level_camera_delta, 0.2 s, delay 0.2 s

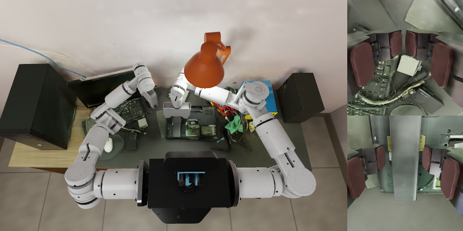R 7 1264 475, 0 100 4, 100 0 -6, 72. L -166 1225 564, 0 100 0, 61 0 -79, 20. Camera 1338, -1 93 38, 100 1 0

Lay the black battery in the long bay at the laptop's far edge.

R501516498500501499490 L499498500500500500499
